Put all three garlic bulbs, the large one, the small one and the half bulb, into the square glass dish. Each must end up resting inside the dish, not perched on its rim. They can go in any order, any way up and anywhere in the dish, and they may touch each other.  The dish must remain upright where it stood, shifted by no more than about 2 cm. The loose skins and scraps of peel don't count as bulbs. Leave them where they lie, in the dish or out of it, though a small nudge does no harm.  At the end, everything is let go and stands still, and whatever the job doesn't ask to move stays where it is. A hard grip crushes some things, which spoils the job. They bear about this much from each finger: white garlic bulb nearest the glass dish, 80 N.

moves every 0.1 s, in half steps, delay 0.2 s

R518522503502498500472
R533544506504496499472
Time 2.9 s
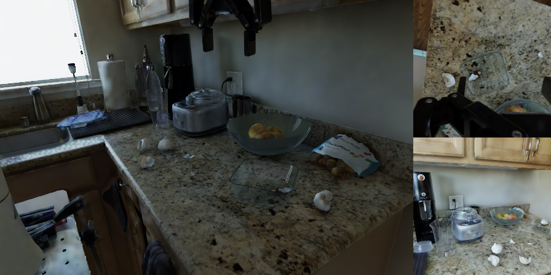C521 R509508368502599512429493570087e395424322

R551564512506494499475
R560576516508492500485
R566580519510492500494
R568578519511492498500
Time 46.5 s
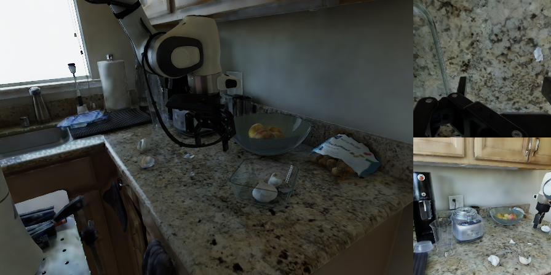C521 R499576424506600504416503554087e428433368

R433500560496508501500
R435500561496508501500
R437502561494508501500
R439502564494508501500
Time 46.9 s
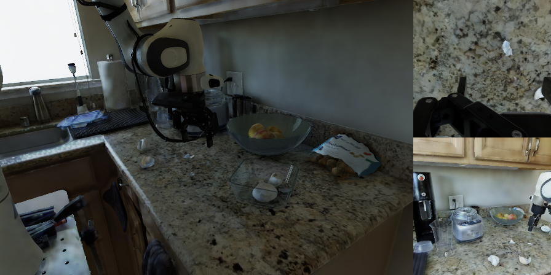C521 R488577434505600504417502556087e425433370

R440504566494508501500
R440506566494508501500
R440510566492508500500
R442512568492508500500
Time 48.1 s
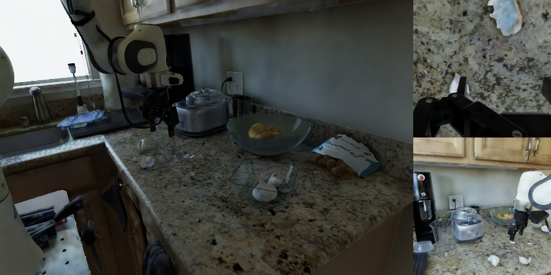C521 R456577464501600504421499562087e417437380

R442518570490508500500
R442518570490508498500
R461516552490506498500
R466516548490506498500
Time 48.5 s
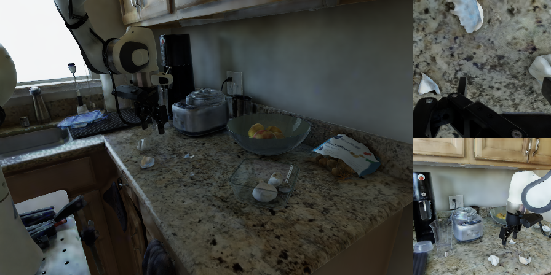C521 R446578474500600503423498564087e414440385

R471514543490506498500
R474514542492506498500
R477512534492506498500
R480514529493506497500
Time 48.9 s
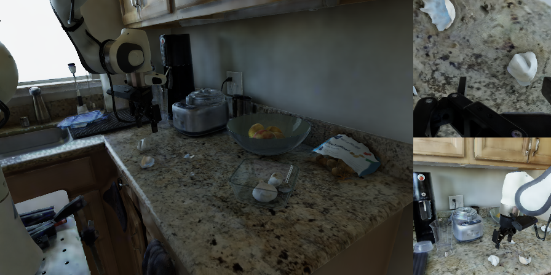C521 R440579479500600503424498565087e413442388

R483512525491506496500
R483512523490504498500
R486512522490504498500
R488512520493504497500
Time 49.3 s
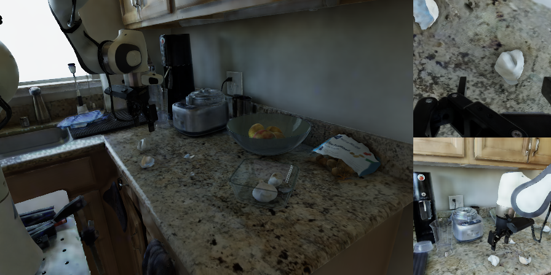C521 R437579483499600503425498566087e412444390

R488512518493504497500
R486512518493504497500
R489512516493504497500
R494510511491504496500
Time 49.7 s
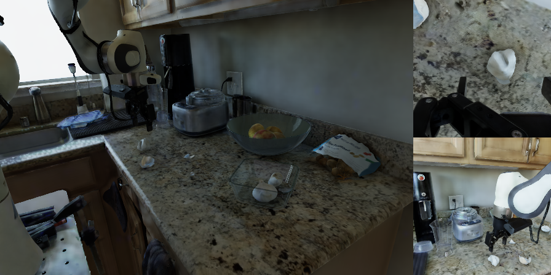C521 R435579486499600503425497566087e411445391

R498510508491504496500
R501510504491504496500
R502510502493502497500
R502510502493502497500
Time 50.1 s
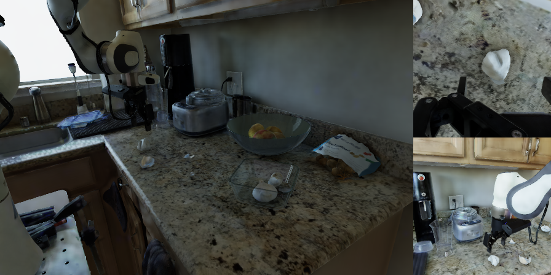C521 R433580487499600503425497566087e411446392

R502508502494502497500
R501506504
R502504502
hold
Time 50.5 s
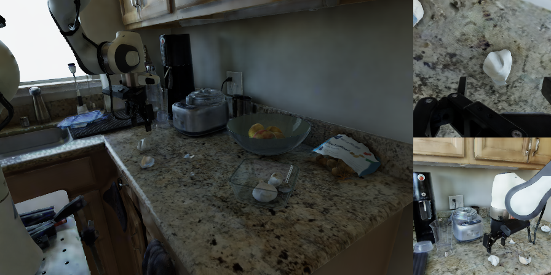C521 R434581487500600500426500567087e411447393

hold
hold
hold
hold
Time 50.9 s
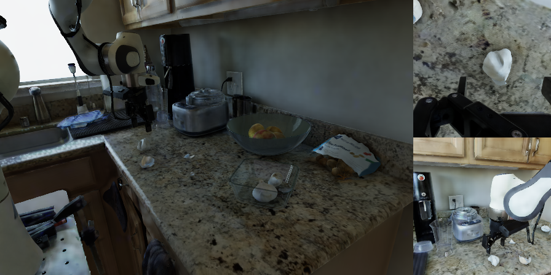C521 R434581488500600499426501567087e411448394

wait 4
R500524498
R500550500
R500572500
R499588504
R498584510
R497574514
R497552518
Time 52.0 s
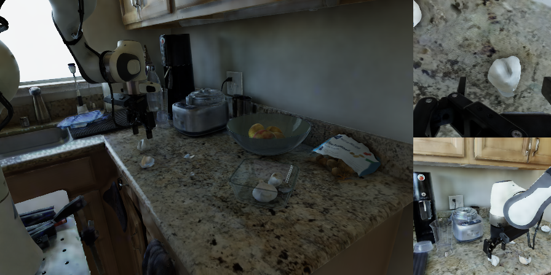C521 R434589486501600497426503567087e411451397

R496534520506500503500
R496520520506502503500
R496512520505502505500
R497510518505502505500
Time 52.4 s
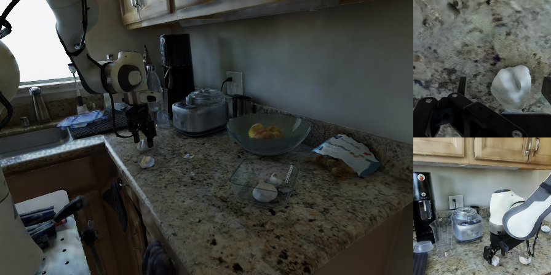C521 R434597485502600496426504567087e411455400

R497510516505502505500
R495512513505502505460
R496512511505502505460
R496510511505502505460
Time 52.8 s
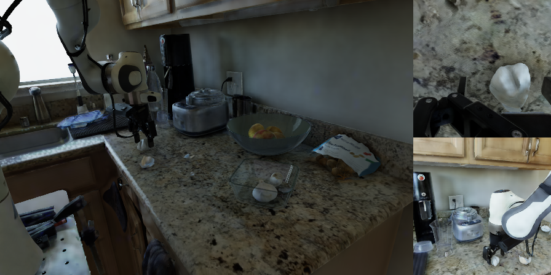C521 R434597486502600497426504567086e411455401

R498508508504500503460
R499504506504498501460
R499500504502498500460
R498498502500498500460
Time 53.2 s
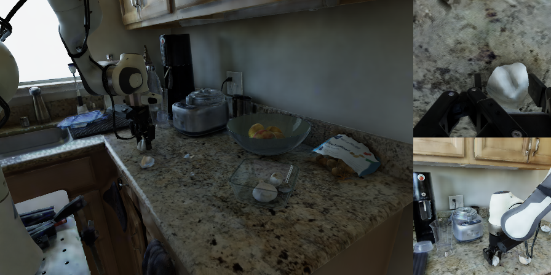C521 R434598487500600498427501568052e412456401

R498498498500498500460
R498498498500498500460
R498498498500500500460
hold
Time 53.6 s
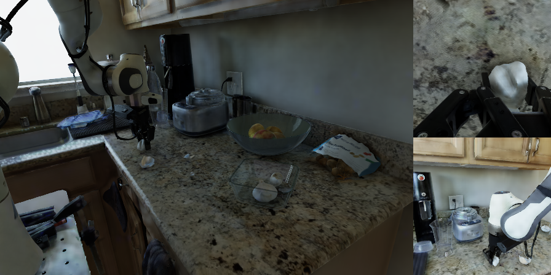C521 R434598488500600499426501567041e412457401

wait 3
R500478498
R500458498
R503424496
R504396491
R515388474
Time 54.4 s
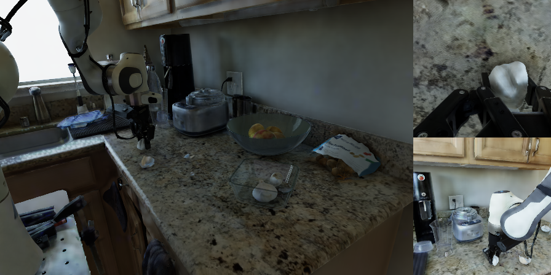C521 R434597489500600500426500567041e412455401

R524392460
R536410442494500499490
R544426433492498498490
R534452439493498497490
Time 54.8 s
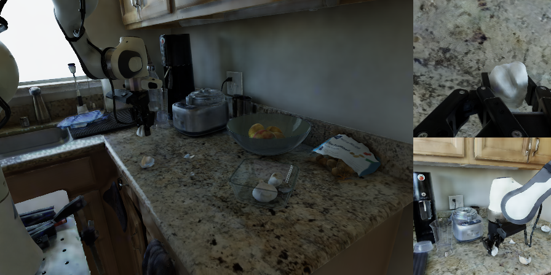C521 R435583490499600502427498568040e412449395

R524470452493498497490
R511484463494496497490
R506490471494496497490
R505490474494496497490
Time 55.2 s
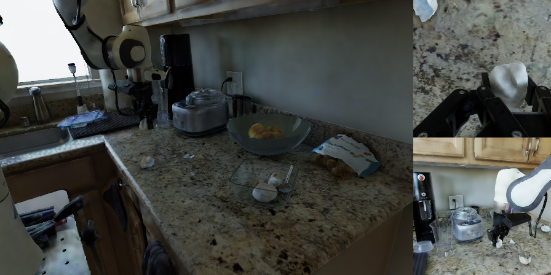C521 R440576486499600502427498568040e413444390

R507490477494498497490
R506488481494498497490
R505490485
R504494491
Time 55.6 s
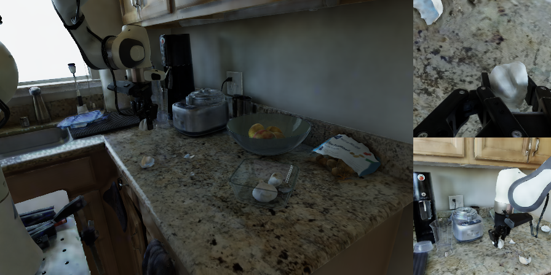C521 R440576483500600500426500567040e413443389

R501498496
hold
hold
R500502502
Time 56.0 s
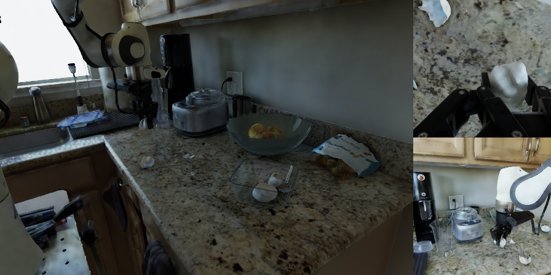C521 R440575482500600499425501566040e413442388

R499502504
R499502504
R499502504
R499502504
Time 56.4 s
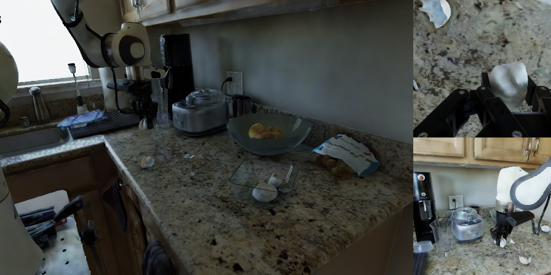C521 R440575482500600499426501567040e413442388

R499502504
R499502504
R519502485502508500490
R541500467502518498490
R561500449502526498490
R571496440504530499490
R571492436508530500490
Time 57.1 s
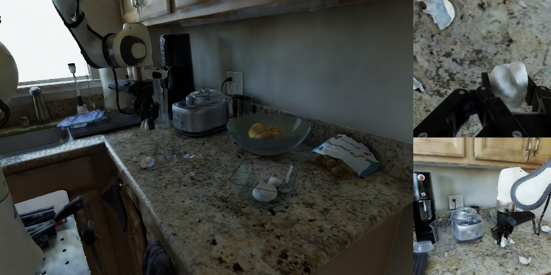C521 R443575480501600498429502571040e413442388

R569488436508532500490
R566488435510532502490
R563488437510532502490
R563490437510532502490
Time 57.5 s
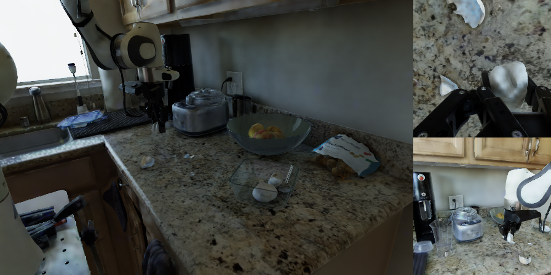C521 R455576470502600497441504580040e416440385

R563490439510534502490
R563490439510534500490
R562490441512534500490
R562490441512532500490
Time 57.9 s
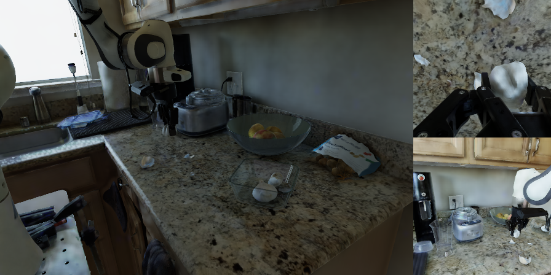C521 R466575461503600498454503589040e418437381

R562490441512532500490
R564490441510534500490
R564490441510534500490
R564490443510534500490
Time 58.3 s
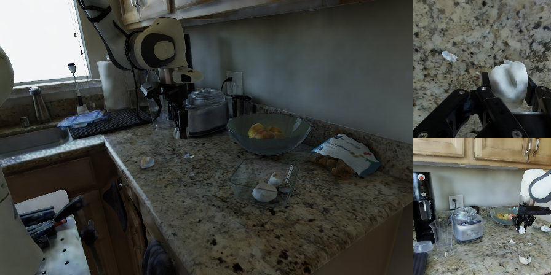C521 R477575451504600499468502595040e420436377

R566490444512534500490
R566490444512534500490
R566490444511532498490
R566490444511532498490
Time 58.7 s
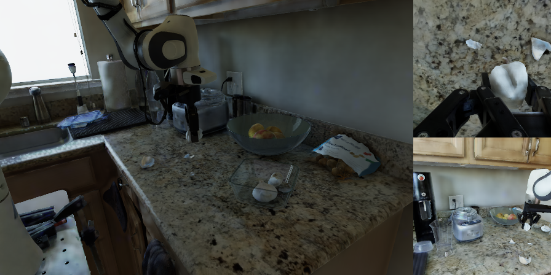C521 R487574442504600500484501599040e423435375

R566492444511532498490
R568492444511534498490
R570492444511534498490
R570492444511534498490
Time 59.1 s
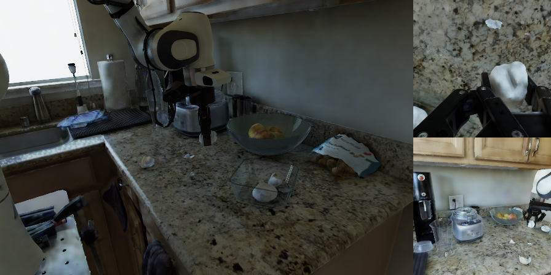C521 R498573433505600500500500600040e426434372

R572492445511534498490
R574494445511534496490
R575494447509532496490
R577498448509532496490
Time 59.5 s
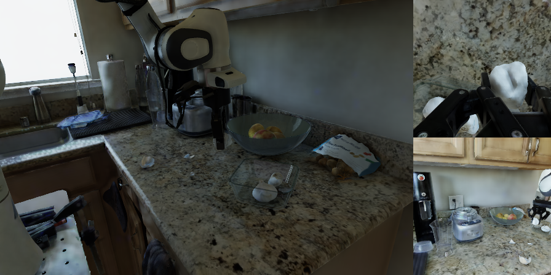C521 R509572422505600501518498598040e429434370

R579500448509532496490
R581516452507534495490
R582532455507534495490
R567560468505530495490
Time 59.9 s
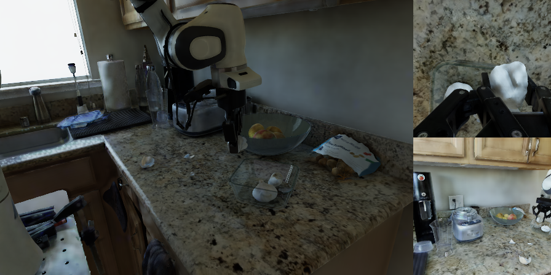C521 R517572413506600503531496595040e431434369

R554578482505526495490
R539570497503516494490
R529570508503508494490
R524562511503504494490
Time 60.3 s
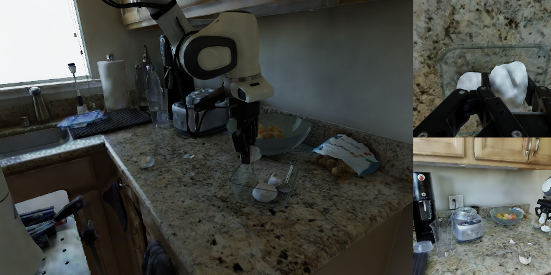C521 R524577407507600503545494589040e436438372

R522556510505502495490
R523548508
R524540505505498497490
R524534505505498497490
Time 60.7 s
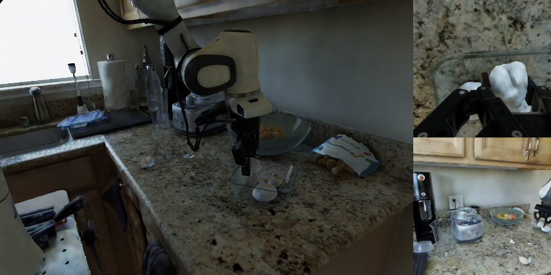C521 R524586408507600502548495588040e439442376

R522530504505498495490
R521530506505498495490
R519528506505498495490
R520526504505498495490
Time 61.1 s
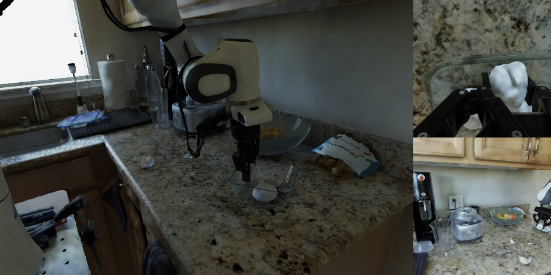C521 R524590408507600502548495588040e441445378

R520524504505498497490
R518520503
R518516503
R518514503505498497490
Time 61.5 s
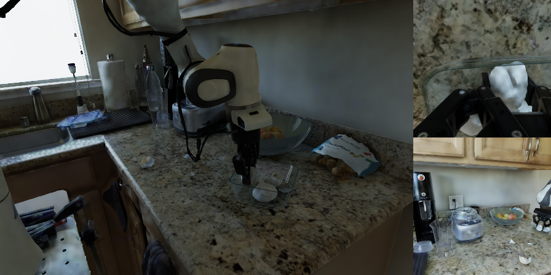C521 R525593408507600502548494588040e443446379

R517512505505498497490
R516510503503498496514
R512508500501498496512
R506504501500498498512
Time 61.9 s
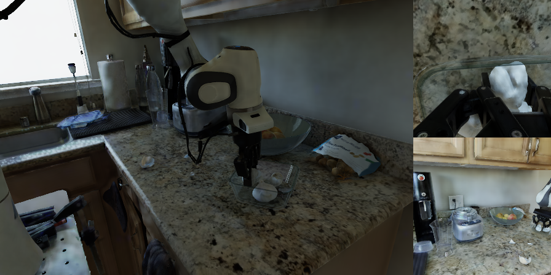C521 R526594408507600504548493588040e444447380

R502500500500500498507
hold
hold
hold
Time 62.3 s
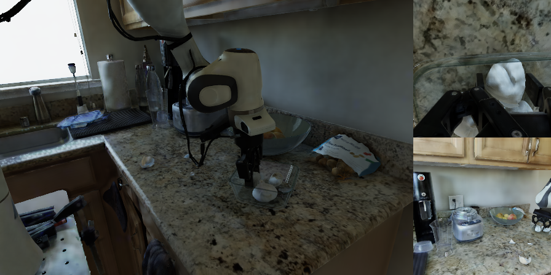C521 R527595408509600504547492588052e445448380

hold
hold
hold
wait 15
R496472499
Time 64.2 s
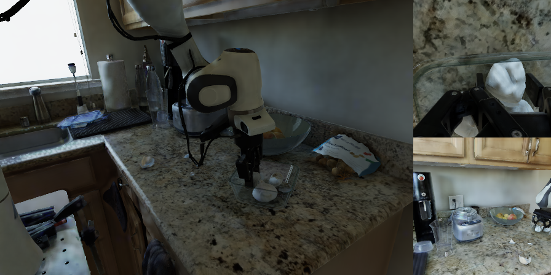C521 R527595408509600504547492588052e444448380

R494446499
R491414496
R485392495
R477380492499500506535
